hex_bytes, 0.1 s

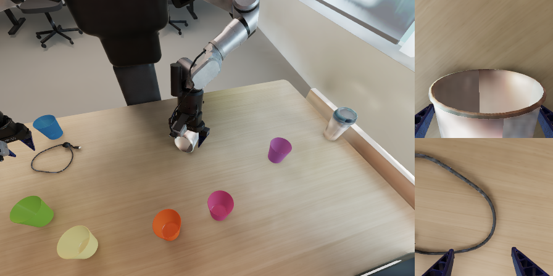R -632 568 396, 0 100 0, -86 0 -50, 55. L -65 615 491, -11 96 -24, -92 0 40, 98. Camera 645, 2 77 64, 100 -2 0

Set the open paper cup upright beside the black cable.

80080080080080080083583080080480176A7FD0DD
